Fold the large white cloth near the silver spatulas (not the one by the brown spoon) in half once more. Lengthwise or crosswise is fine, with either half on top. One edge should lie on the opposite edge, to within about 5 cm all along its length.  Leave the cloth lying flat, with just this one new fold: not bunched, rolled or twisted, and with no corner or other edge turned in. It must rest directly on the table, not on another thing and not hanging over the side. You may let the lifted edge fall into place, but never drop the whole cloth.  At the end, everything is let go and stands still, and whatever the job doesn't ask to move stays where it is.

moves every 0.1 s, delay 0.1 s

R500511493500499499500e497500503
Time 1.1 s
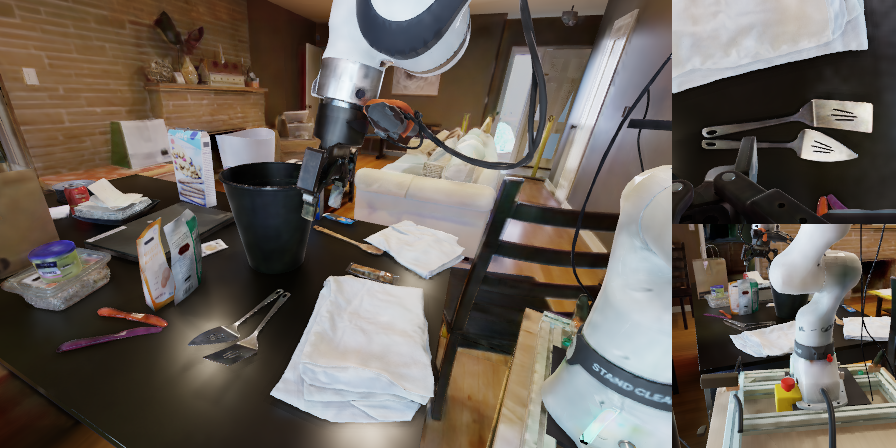C524 R496548361483598494458487410090e613448321

R501538473501496496500e489499510
R505572445503492492500e477498517
R515602421505487489500e464499520
R515582438505490491500e469499515
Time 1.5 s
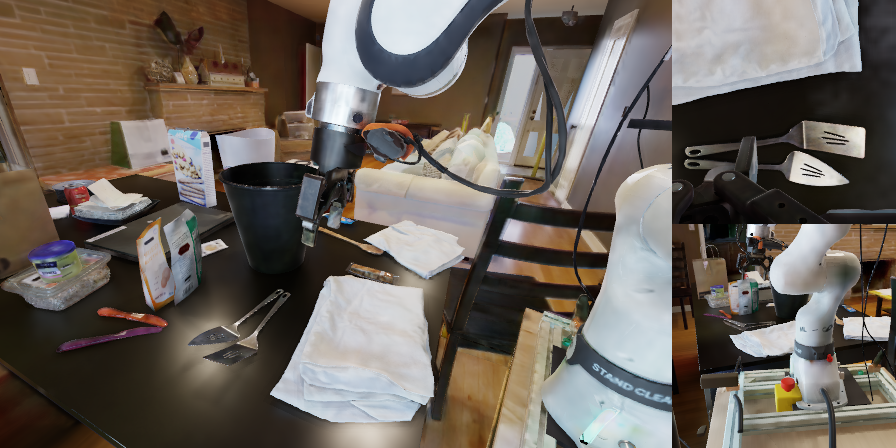C524 R498563348490599494464491407090e609447324

R525582436505489492500e465501511
R531572445505488494500e467502506
R531558455505490495500e474502503
R522537472503494497500e483502501
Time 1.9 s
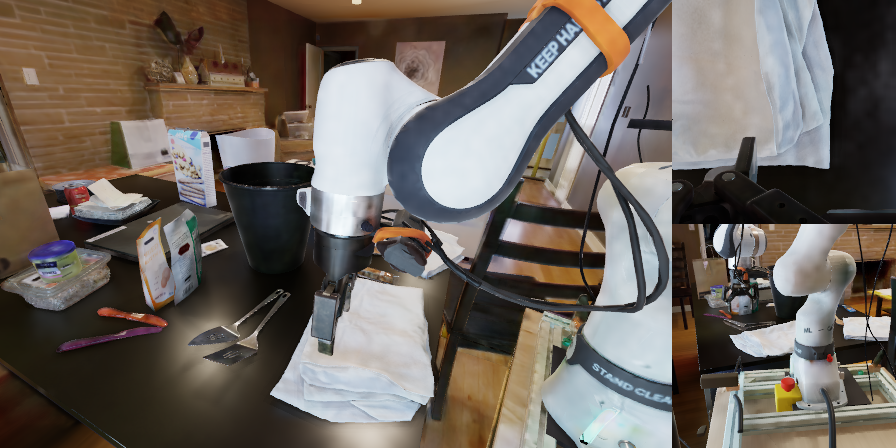C524 R507587328499600498476498403090e599448326

R509516490502497499500
R500503502
R497498506
R498497505
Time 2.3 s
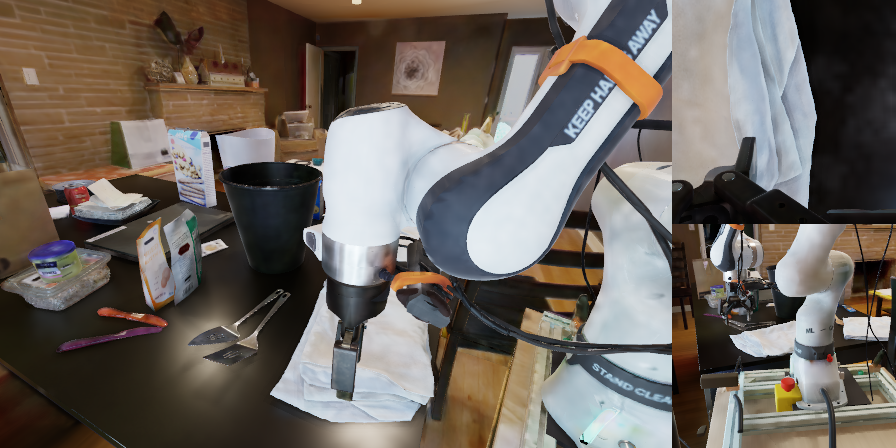C524 R509592324501600499479499402090e596448326

R498497504
R498498502
R499498501
R499498500
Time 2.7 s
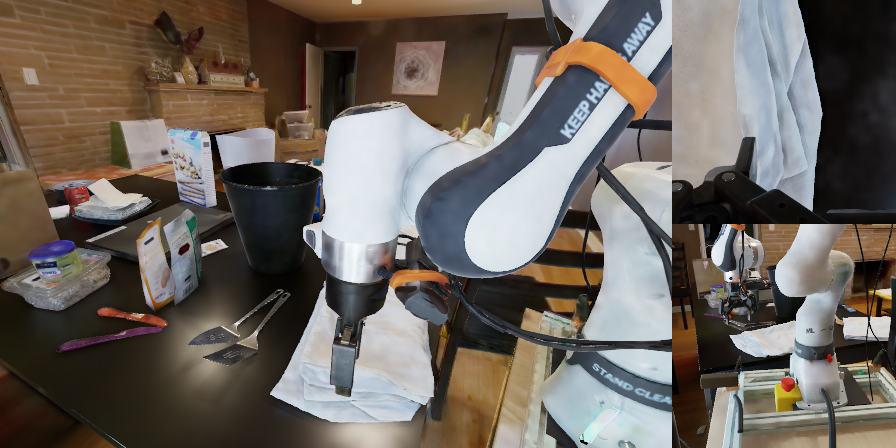C524 R509592325501600500479500402090e596448327

hold
hold
hold
hold
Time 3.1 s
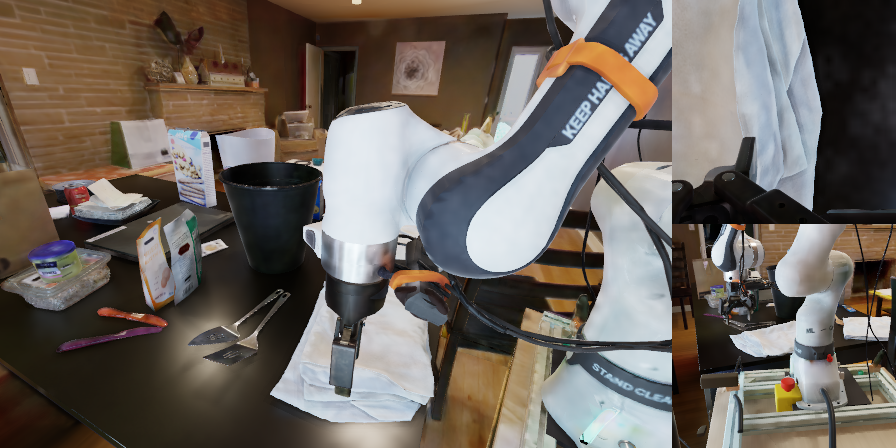C524 R509592325500600500479500402090e596448327

hold
hold
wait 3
R500515498500501500474
R499530497500501500474
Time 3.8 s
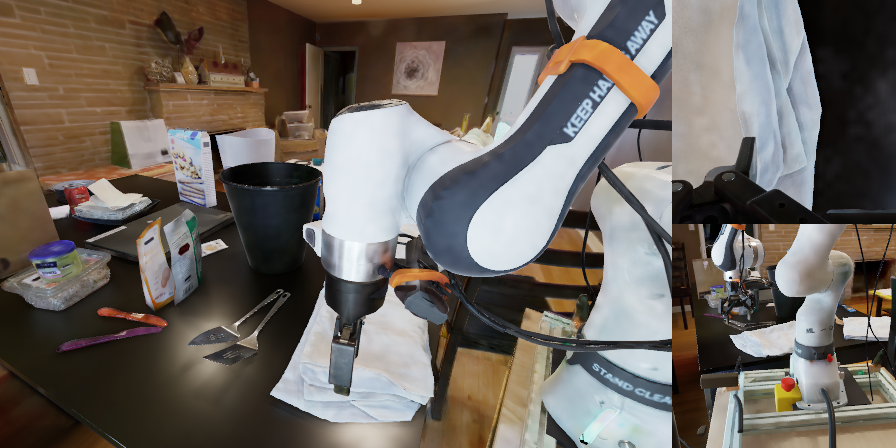C524 R509591325500600500478500402088e595448327

R499533496500501500477
R500544496500500499475
R499548496500500499485
R499545496500500499487
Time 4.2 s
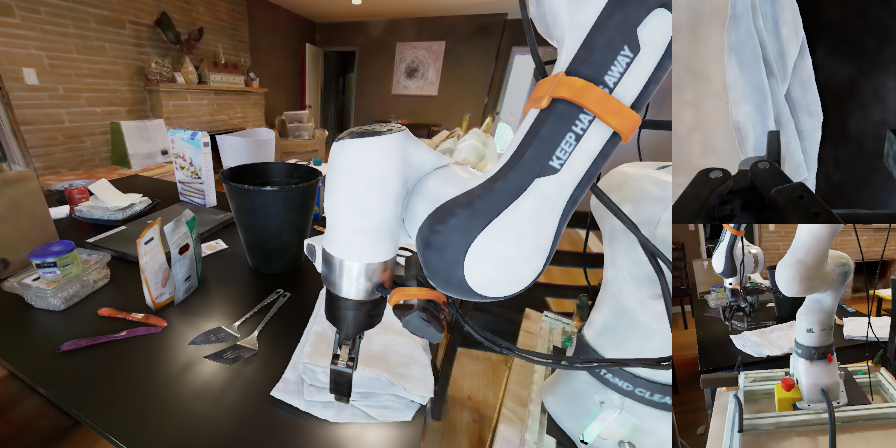C524 R508598325499600500478500402060e589449327

R499542497
R499536498
R497531498
R496527498
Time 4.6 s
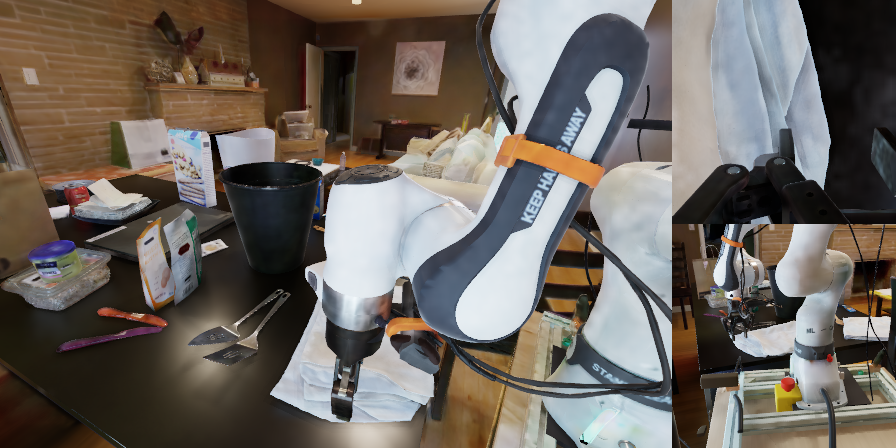C524 R509609324500600500478500402051e578452326

R496523498
R496521498
R496519498
R497518498
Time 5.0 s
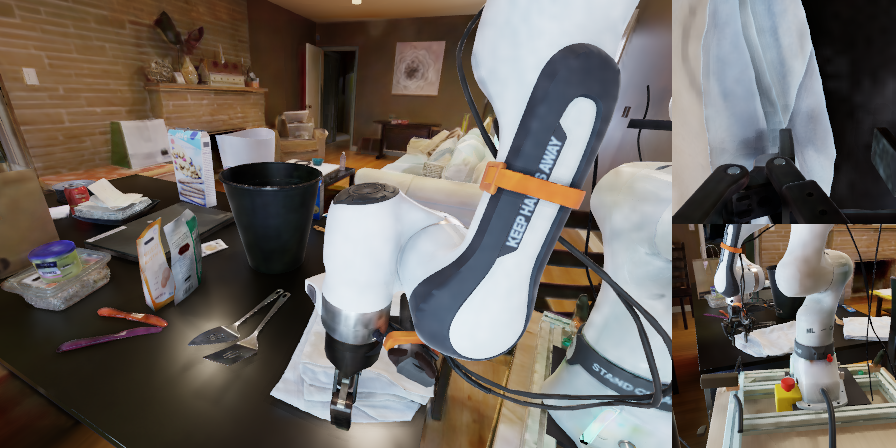C524 R509613324500600500478500402051e573454326

R497518498
R497517498
R497514498500500500460
R498512498500500500460
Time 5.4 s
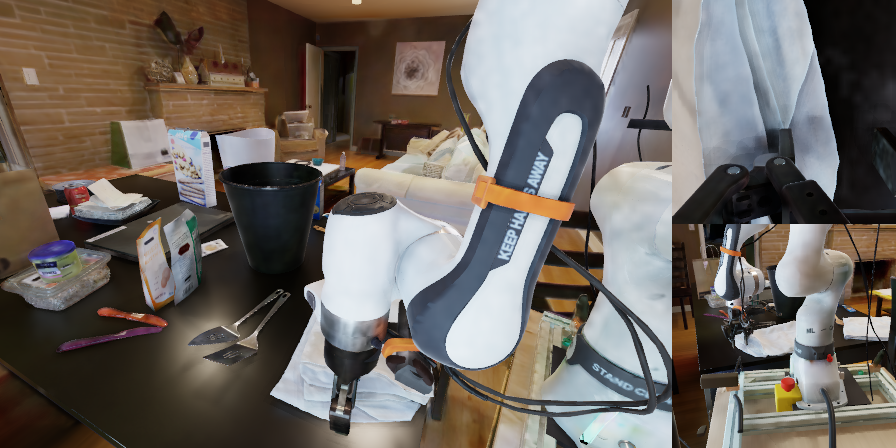C524 R509616324500600500478500402049e571456326

R498509498500500500460
R499509498500500499462
R500510498500500499473
R501510499500500499483
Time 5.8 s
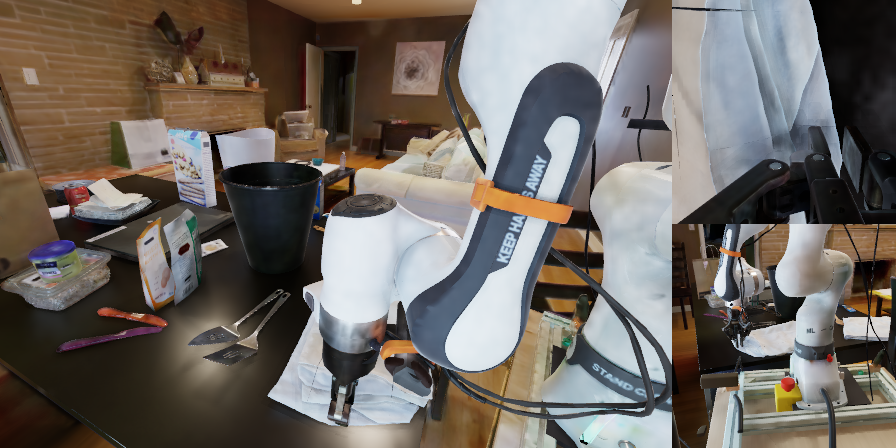C524 R508616324499600500478500402009e570456326

R500509500500500499492
R499506500500500500492
R500504500500500500492
R500504500
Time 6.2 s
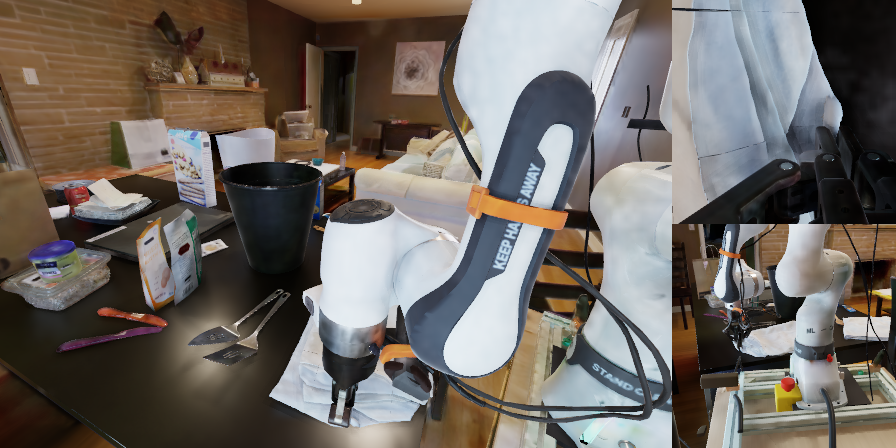C524 R508617324500600500478500403009e571456326

R500504500
R500504500
R500504500
R500504500
R500504500
R500504500
R500504500
R500504500
R500504500
R500504500
R500504500
R500503500
R500504500
R500504500
R500504500
R500503500
R500481503
R501458506
R503437514
R506420522
R508432520
R514433528498499501492
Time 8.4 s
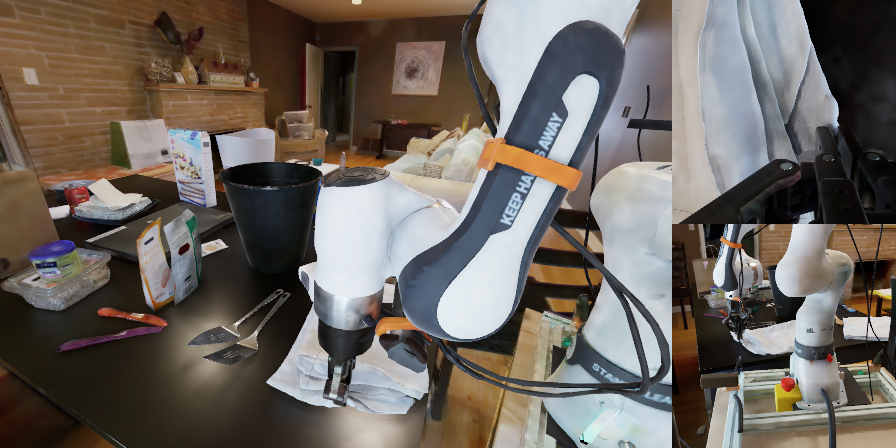C524 R506603328500600500476500403009e581452327

R519437533497498501492
R523438543495498501493
R525437549493498501493
R525446547492498502493
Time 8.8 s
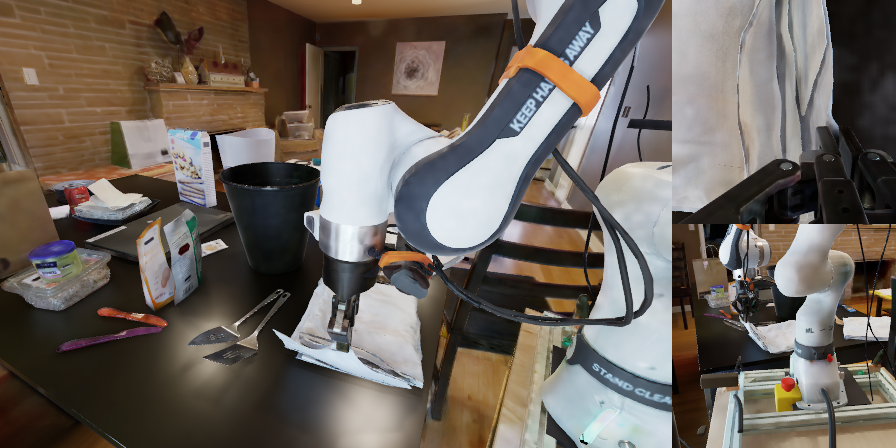C524 R509588341500600499476499403009e598448329

R523455542492498502493
R520463536492497502493
R515473521493497502493
R513478521493497502493
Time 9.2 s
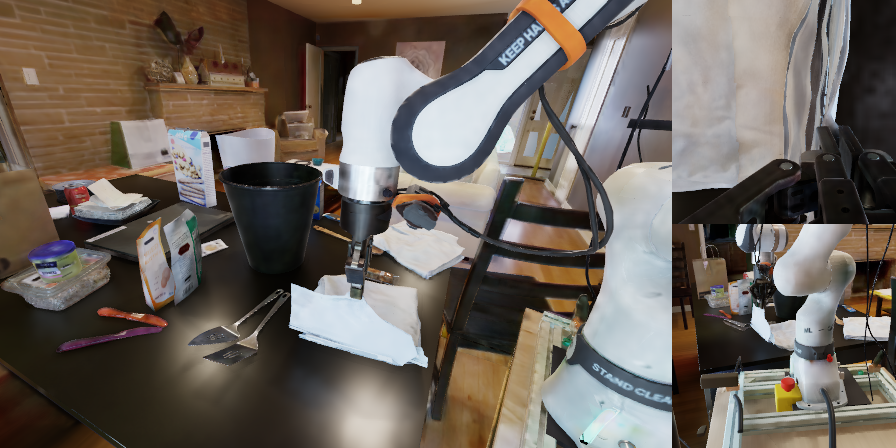C524 R514578356499600495476494403009e609447331

R512481525493497502493
R513481532492498502493
R511483525493498502493
R511486526493498502493
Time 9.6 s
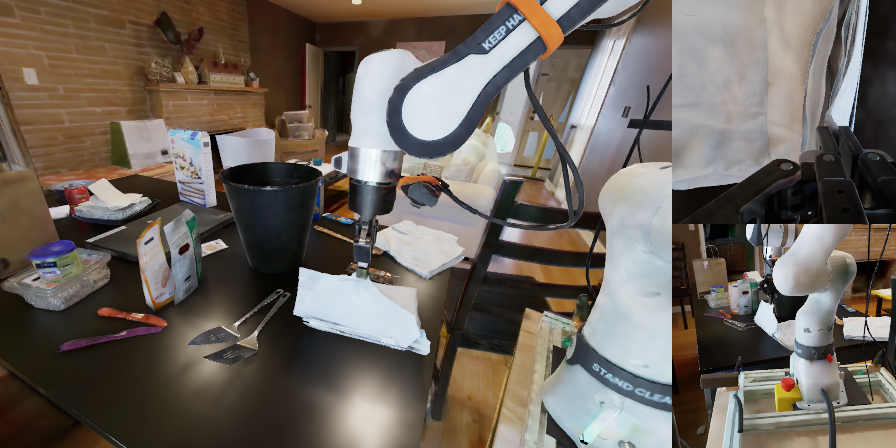C524 R517575366498600491476491403009e612448332

R510490528493498502493
R511492533492498502493
R511498538492498502493
R510503540492497501493
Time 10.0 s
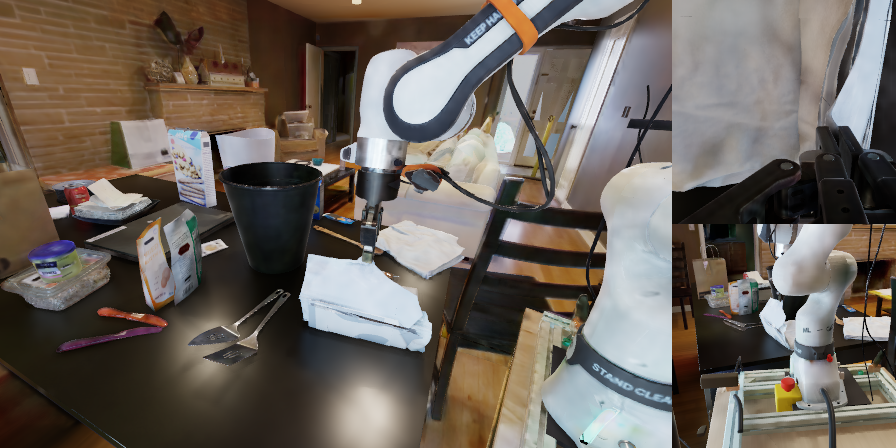C524 R520574377496599488476487404009e611448334

R509507540492497501493
R505505527493497501493
R504509526493497501493
R504513526492497501493
